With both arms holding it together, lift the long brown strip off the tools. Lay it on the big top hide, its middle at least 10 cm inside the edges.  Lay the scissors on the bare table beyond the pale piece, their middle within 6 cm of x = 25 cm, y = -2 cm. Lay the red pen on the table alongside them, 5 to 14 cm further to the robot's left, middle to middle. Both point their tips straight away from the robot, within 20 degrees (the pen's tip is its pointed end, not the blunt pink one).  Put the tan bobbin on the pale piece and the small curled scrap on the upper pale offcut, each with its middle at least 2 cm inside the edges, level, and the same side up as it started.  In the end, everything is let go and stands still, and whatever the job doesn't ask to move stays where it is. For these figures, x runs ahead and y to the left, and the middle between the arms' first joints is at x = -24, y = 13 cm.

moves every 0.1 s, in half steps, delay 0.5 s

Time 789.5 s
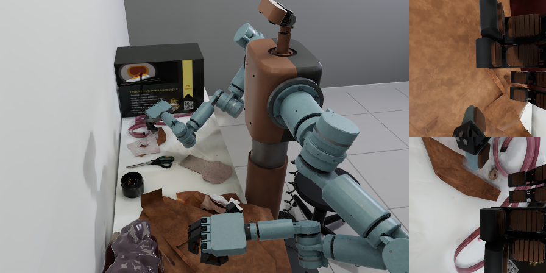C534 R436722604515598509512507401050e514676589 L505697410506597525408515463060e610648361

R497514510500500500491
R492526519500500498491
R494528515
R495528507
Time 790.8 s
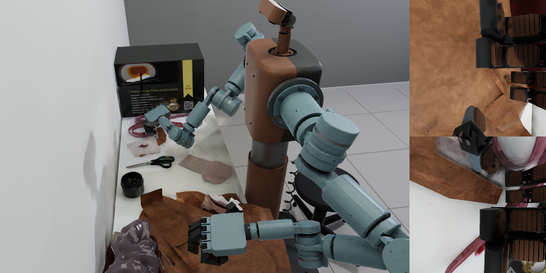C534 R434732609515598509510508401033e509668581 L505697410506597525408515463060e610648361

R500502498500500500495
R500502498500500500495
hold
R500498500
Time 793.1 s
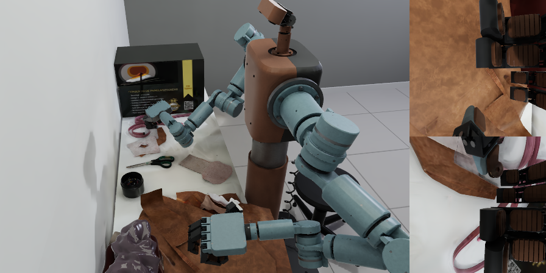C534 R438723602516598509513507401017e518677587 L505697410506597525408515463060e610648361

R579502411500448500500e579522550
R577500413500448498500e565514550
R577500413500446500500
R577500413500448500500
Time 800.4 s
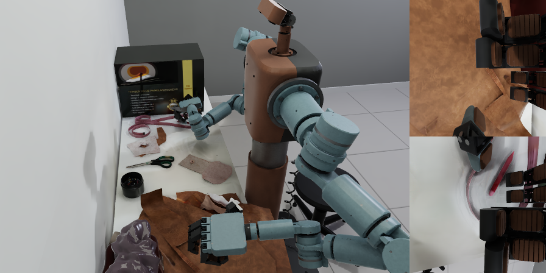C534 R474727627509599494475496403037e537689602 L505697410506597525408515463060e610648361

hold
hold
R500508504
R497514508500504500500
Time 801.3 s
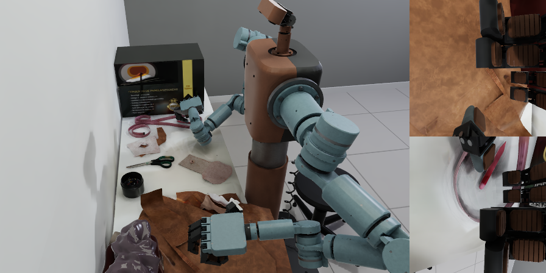C534 R475729631510599506475508404031e536689603 L505697410506597525408515463060e610648361

R500508500500500500491
R500506498500500500493
R500504498500500500495
R500504500500500500494
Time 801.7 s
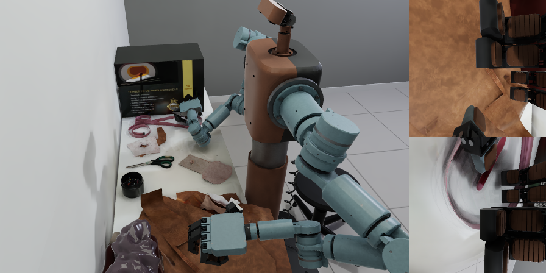C534 R474733633510599506473509404023e534688602 L505697410506597525408515463060e610648361

R500502500
hold
R500502498
R500496500
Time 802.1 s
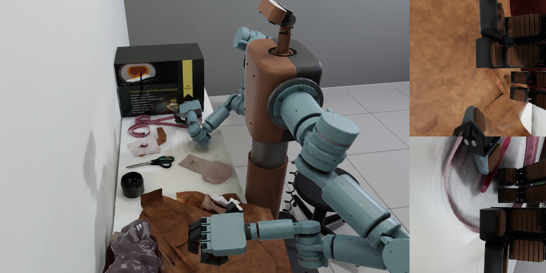C534 R474734633510599506473509404012e534688602 L505697410506597525408515463060e610648361

R500490500
R498478500
R500468500
R500462500
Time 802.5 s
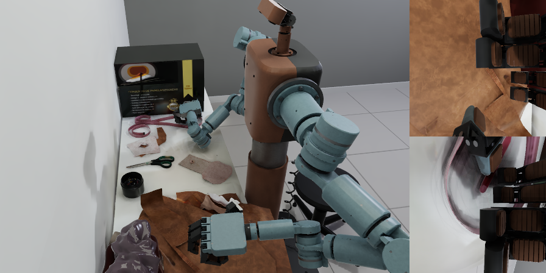C534 R473734633510599506473508404007e534688602 L505697410506597525408515463060e610648361

R498458500
R498476500
R498494502
hold
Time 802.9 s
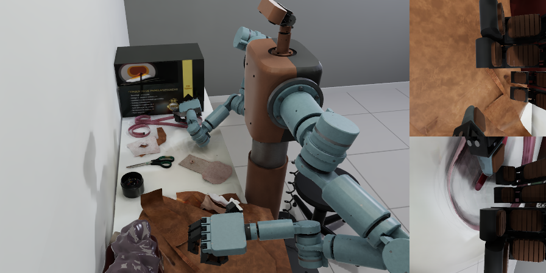C534 R474730632510599505473508404005e534688602 L505697410506597525408515463060e610648361

hold
hold
R500502496500502500507
R499504494500504500507
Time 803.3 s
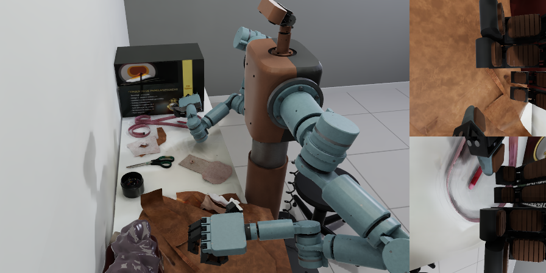C534 R473725632510599505473508404005e534688604 L505697410506597525408515463060e610648361

R497506492502506500517
R497508490500506500514
R499512494500504498511
R498514498500504500507
R500518500
R503522504
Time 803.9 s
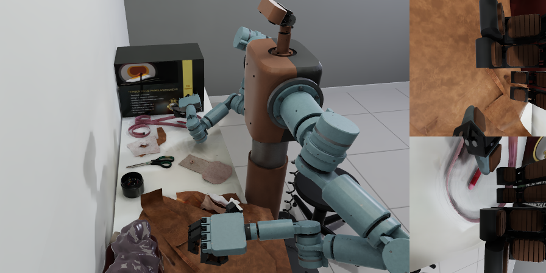C534 R473725632510599506470509405018e533688602 L505697410506597525408515463060e610648361

R505522507500500498495
R503522506500500498495
R502518504
R502512504
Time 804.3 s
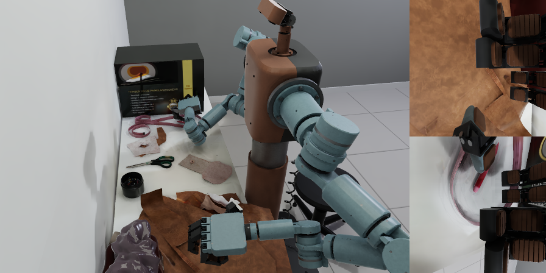C534 R473729632510599506467509406029e531687600 L505697410506597525408515463060e610648361

R500508502
hold
hold
hold
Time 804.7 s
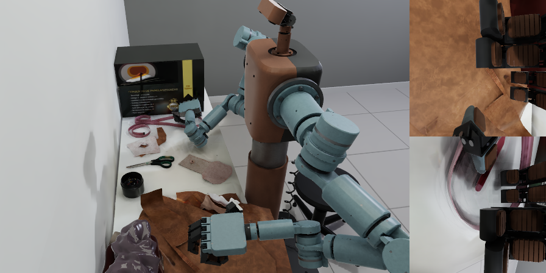C534 R474733633510599506467509406025e531687600 L505697410506597525408515463060e610648361

R500502498500500500495
R500502498500500500495
R498504498500500500493
R498504496500500500495
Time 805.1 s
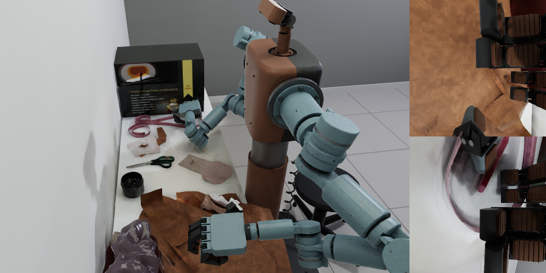C534 R474734633511599506467509406024e530687599 L505697410506597525408515463060e610648361

R498504496498500500495
R500502498
R500498500
hold
hold
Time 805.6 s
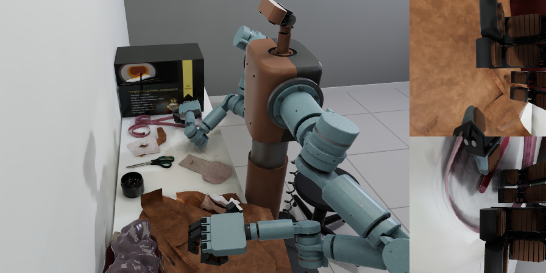C534 R473734633510599506467509406012e530687599 L505697410506597525408515463060e610648361

hold
R500494500
R500488498
R500478500
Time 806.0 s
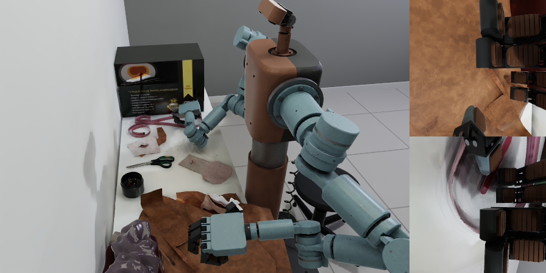C534 R473734632510599505467508406010e530687599 L505697410506597525408515463060e610648361

R500468500
R500462500
R500460502
R498478502
R498494500
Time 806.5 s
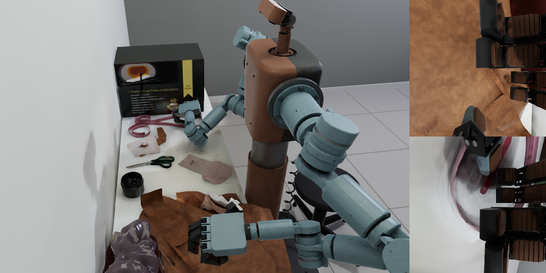C534 R473732632511599505467508406010e531687600 L505697410506597525408515463060e610648361

hold
hold
R493496477
R486490452
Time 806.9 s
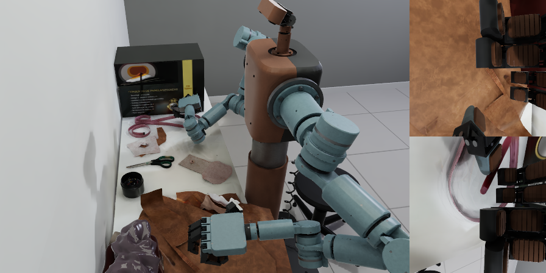C534 R473725632511599504467508406010e531687601 L505697410506597525408515463060e610648361

R476488429500494500500
R474488416500488500500
R470494400498470500500
R465502387496454500500
R466506383496448498500
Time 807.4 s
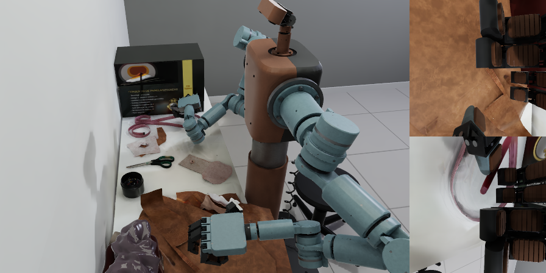C534 R472724628511599505467509406010e530686598 L505697410506597525408515463060e610648361

R466506379496444498500
R466504379496444500500
R466504379496446500500
R466506383496448498500
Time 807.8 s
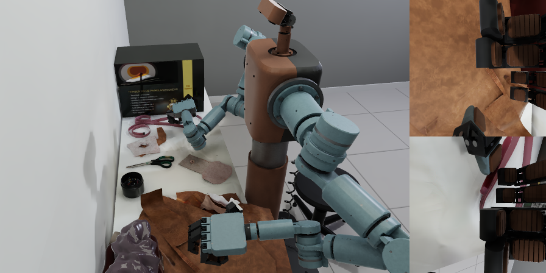C534 R465722607509599506488507401010e529683589 L505697410506597525408515463060e610648361

R466506381496446498500
R466504381496446500500
R464504381496446500500e485498510
R465504387498446500500e474498513
